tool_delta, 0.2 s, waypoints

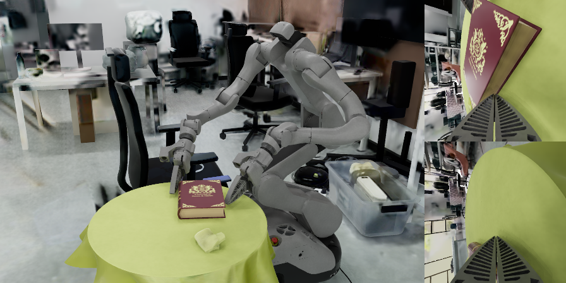R -153 728 1436, -16 50 -85, 10 87 49, 0. L 58 726 1351, -60 55 -58, 39 84 38, 0. Camera 748, 0 34 94, 100 0 0

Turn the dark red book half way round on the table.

R493516487499503502501 L491491512500502501500
